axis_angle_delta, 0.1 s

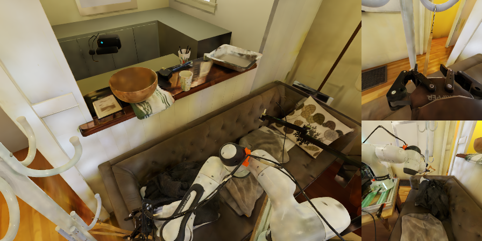R 601 319 70, 68 64 -37, 68 -73 -1, 76. Camera 222 404 1045, 41 -60 -69, -82 -57 0

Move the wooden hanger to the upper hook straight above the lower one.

position: 0.1 -0.1 -0.6; rotation: -0.69 0.45 0.56 1.8; gripper: 7.6
